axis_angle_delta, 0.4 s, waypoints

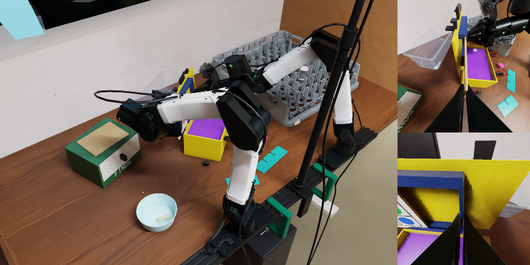R 453 53 168, 72 60 -36, 63 -77 -1, 5. L 338 230 200, 45 -73 -51, -79 -59 14, 3. Camera -356 698 881, 58 -48 -66, -63 -77 0

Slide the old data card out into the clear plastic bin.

right position: 3.6 -5.6 0.1; rotation: -0.11 0.00 -0.99 7.1; gripper: 0.0
left position: 0.5 0.2 0.2; rotation: -0.24 -0.04 -0.97 2.7; gripper: 0.0
